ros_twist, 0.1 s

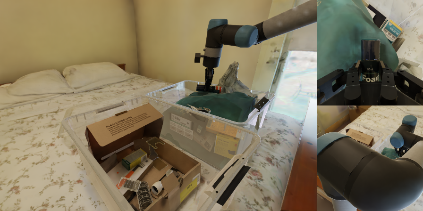R 586 73 210, 9 -7 -99, 56 -82 11, 32. Camera 190 766 453, 68 -61 -41, -67 -74 -2

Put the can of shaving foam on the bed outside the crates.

twist: {linear: {x: 0.008, y: -0.004, z: 0.004}, angular: {x: 0.00, y: 0.00, z: 0.00}}
gripper: {position: 0.000}
